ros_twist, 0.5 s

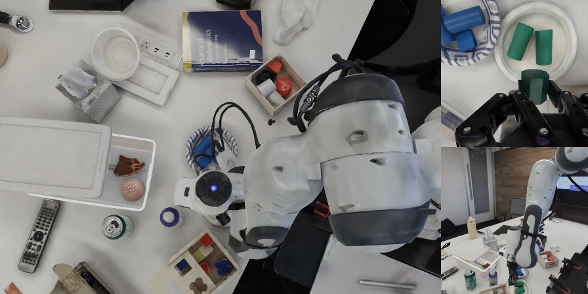R 406 188 94, 2 2 -100, -84 54 -1, 37. Camera 355 257 1264, 7 -19 -98, -93 -38 0

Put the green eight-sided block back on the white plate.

twist: {linear: {x: 0.005, y: 0.002, z: -0.050}, angular: {x: -0.01, y: 0.00, z: -0.15}}
gripper: {position: 0.001}
